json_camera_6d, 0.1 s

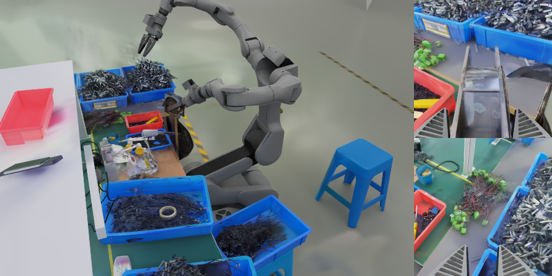R -369 -486 2077, -49 85 17, -72 -51 47, 35. L -181 -182 2059, -65 21 72, 62 -40 68, 79. Camera 1112, 0 -83 -56
{"right": {"position": [-0.369, -0.486, 2.077], "rotation": [-0.486, -0.107, -0.867, -0.723, -0.508, 0.468], "gripper": 0.035}, "left": {"position": [-0.181, -0.182, 2.059], "rotation": [-0.434, -0.891, -0.130, 0.618, -0.400, 0.676], "gripper": 0.079}}

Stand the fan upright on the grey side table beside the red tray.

{"right": {"position": [-0.369, -0.486, 2.077], "rotation": [-0.487, -0.108, -0.867, -0.723, -0.507, 0.469], "gripper": 0.036}, "left": {"position": [-0.202, -0.200, 2.083], "rotation": [-0.455, -0.877, -0.154, 0.584, -0.425, 0.691], "gripper": 0.039}}
